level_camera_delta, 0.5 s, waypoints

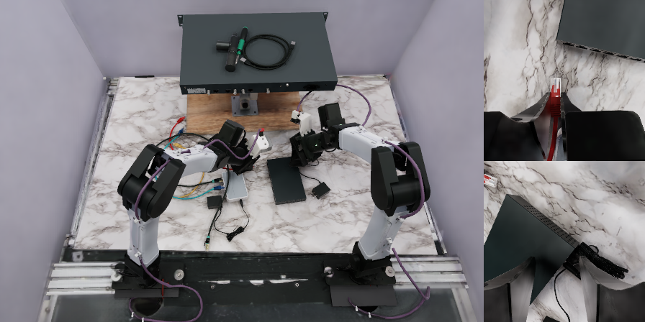R 187 920 524, -59 77 25, 68 31 66, 50. L 30 940 509, 66 70 28, 37 2 -93, 12. Camera 965, 0 87 49, 100 0 0

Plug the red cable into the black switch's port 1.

R498514490498499498501 L525496500501506493488
